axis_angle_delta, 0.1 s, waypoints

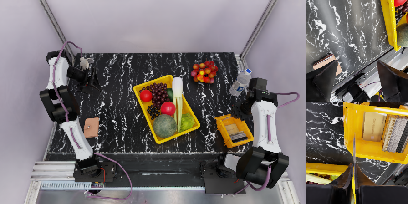R 222 -362 161, 25 -17 -95, -93 -31 -19, 2. L 367 323 160, 10 -58 -81, -11 -81 57, 71. Camera -172 14 963, 50 1 -86, 0 -100 -1

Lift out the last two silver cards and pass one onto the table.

right position: 3.5 5.5 0.9; rotation: 0.23 -0.53 0.82 16.7; gripper: 0.0
left position: 0.0 -0.1 0.0; rotation: -0.39 -0.66 -0.64 0.4; gripper: 7.2
